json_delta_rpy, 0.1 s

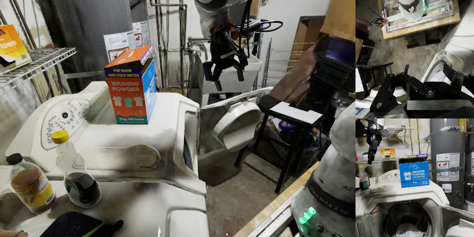R 352 45 259, -33 -15 -93, 14 97 -21, 81. Camera -36 505 505, 71 -45 -54, -55 -83 -2

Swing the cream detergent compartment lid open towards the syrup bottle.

{"arm": {"position": {"x": 7.2, "y": 10.9, "z": -4.6}, "rotation": {"roll": 1.5, "pitch": -0.6, "yaw": 2.5}, "grip": 0.60}}
